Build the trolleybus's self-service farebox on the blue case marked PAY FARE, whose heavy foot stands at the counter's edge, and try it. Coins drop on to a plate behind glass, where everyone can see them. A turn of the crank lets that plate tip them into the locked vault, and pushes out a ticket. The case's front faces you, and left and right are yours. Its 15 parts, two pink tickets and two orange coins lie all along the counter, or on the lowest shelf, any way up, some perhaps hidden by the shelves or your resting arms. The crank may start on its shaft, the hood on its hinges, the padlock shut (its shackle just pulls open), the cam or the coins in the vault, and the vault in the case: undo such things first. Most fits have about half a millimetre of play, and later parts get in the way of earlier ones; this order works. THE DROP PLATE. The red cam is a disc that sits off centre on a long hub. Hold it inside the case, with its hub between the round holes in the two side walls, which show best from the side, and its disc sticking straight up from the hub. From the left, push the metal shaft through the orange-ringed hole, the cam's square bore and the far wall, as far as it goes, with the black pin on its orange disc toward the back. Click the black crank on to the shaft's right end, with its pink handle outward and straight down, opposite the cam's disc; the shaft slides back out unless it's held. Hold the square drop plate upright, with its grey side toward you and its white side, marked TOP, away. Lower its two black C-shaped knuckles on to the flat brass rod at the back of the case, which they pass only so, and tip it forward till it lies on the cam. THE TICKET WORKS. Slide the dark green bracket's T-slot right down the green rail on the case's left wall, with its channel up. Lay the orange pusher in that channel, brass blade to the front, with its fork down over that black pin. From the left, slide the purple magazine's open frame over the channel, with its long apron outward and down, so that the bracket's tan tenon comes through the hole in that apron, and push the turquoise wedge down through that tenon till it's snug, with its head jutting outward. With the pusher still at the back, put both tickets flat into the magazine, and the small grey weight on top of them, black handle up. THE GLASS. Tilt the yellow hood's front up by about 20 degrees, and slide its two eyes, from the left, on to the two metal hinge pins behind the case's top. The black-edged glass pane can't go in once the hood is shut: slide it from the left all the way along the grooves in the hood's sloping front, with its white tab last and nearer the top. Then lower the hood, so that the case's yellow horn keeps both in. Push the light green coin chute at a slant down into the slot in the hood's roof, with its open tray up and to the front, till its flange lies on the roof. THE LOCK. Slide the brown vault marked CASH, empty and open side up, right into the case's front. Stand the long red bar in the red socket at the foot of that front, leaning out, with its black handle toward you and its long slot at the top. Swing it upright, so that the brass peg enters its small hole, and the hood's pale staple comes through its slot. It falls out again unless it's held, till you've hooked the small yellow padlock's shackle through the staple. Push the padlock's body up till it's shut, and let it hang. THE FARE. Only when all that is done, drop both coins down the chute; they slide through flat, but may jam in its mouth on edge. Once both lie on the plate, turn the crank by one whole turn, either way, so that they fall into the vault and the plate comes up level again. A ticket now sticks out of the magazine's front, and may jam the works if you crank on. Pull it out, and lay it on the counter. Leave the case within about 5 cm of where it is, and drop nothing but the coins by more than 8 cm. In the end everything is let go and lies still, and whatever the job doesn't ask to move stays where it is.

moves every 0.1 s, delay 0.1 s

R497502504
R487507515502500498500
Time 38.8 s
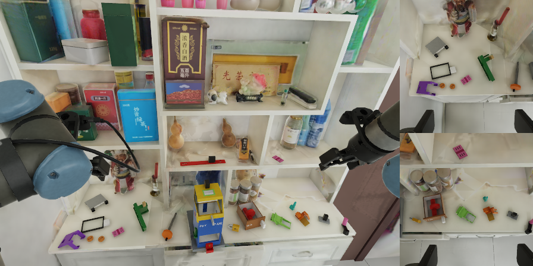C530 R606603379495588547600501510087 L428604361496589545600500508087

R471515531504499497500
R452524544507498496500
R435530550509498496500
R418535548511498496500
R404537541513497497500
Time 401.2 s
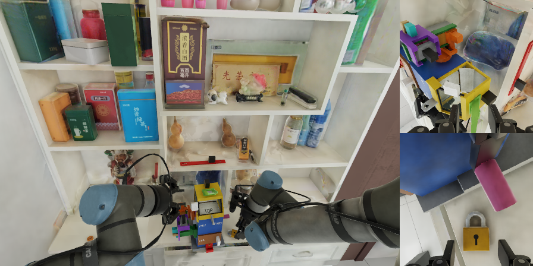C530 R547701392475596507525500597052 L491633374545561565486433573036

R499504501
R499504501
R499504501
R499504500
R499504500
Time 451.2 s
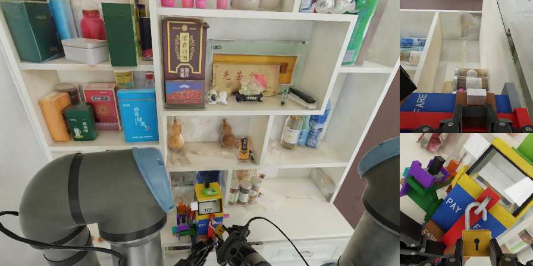C530 R525668370466539586566446551032 L519689372568500573502600498029

R493502496496512518490
R493502496497513519490
R493502497496513519490
R493501497496513519490
R492501497496512518490
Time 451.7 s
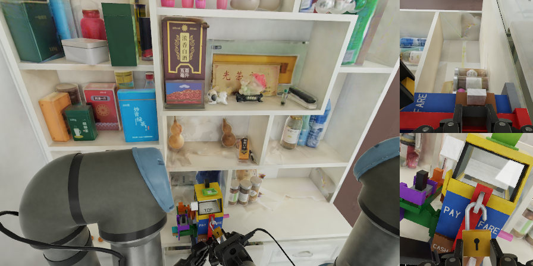C530 R522669368473536589588471539032 L519689372568500573502600498029

R492500497497512517490
R495500498498508512490
R495499499498507511490
R495499499498507510490
R494499499498509512490
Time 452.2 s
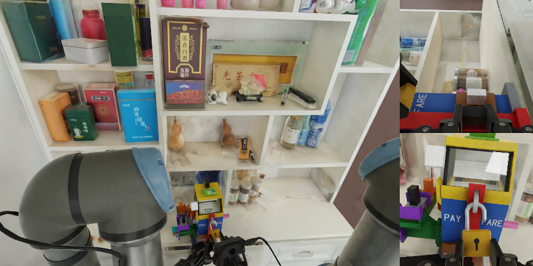C530 R520670367479535591596493525032 L519689372568500573502600498029

R496497501501505508490
R498497502503502504490
R499497503505500501490
R499498503504500501490
R499498503504500501490
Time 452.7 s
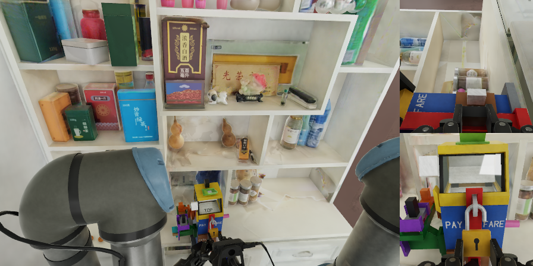C530 R519669368481531593598501519032 L519689372568500573502600498029

R499498503504500500490
R500498502503500500490
R499496504506500501490
R499493506508500502490
R499495506507500501490
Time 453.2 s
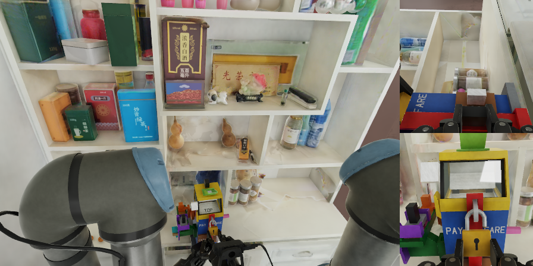C530 R518668369481525595598502520032 L519689372568500573502600498029

R500498503503500500490
hold
hold
hold
hold
